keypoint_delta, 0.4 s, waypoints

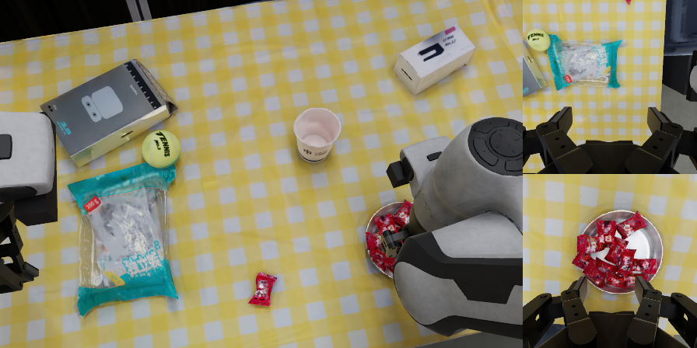R 230 790 238, 0 100 1, 95 0 31, 56. L -248 559 181, 2 100 2, 16 2 -99, 85. Camera 880, 0 91 41, 100 0 0

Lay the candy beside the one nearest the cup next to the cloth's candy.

R525510500497499494504500502
